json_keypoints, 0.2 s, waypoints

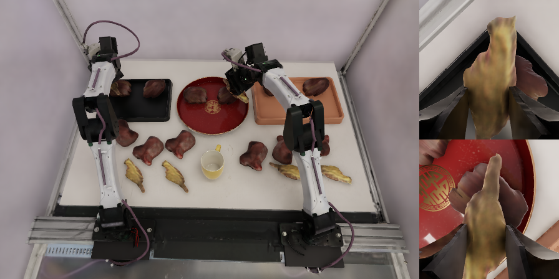R 551 -66 90, 45 51 -73, 74 -67 -1, 40. L 580 457 82, 44 53 -73, 76 -65 -2, 42. Camera -179 12 939, 50 2 -87, 3 -100 -1
{"right": {"points": [497.3, -127.0, 178.4, 528.9, -45.5, 90.8, 573.4, -86.1, 89.9]}, "left": {"points": [527.8, 393.8, 169.7, 603.8, 437.0, 81.9, 557.0, 477.2, 82.8]}}

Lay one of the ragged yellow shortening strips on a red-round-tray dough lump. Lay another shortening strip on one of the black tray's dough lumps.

{"right": {"points": [511.6, -118.4, 180.2, 550.5, -38.4, 94.8, 591.1, -78.4, 94.8]}, "left": {"points": [539.2, 391.1, 173.6, 615.0, 436.6, 86.9, 568.0, 475.8, 87.9]}}
